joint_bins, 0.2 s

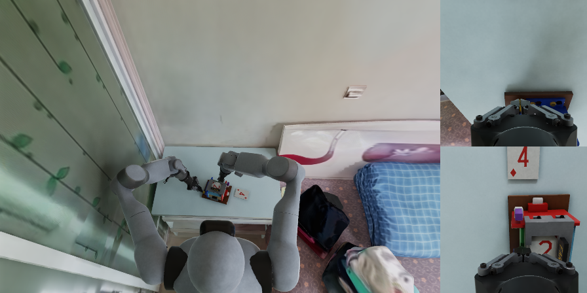R joints 44 82 -107 78 -87 32 18, 532 26 84, 6 24 -97, -97 26 0, 0. L joints -35 -58 115 -70 121 17 -48, 485 132 31, -14 -51 -85, 97 -26 -1, 3. Camera -103 -24 1396, 56 3 -83, 3 -100 -2

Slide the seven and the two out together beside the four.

128 128 129 131 130 128 125 0 128 128 128 128 128 128 128 8
